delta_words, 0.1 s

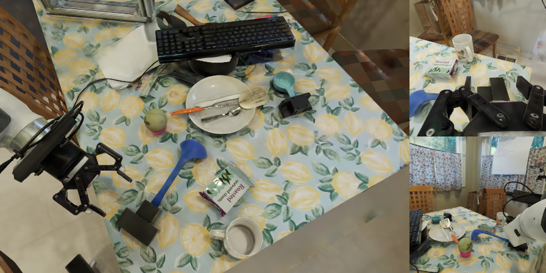R -183 559 135, 77 43 -47, -55 10 -83, 77. Camera 717, 0 89 45, 100 0 0

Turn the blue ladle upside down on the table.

R left 6 up 3 near 10 tipleft 3 open 7
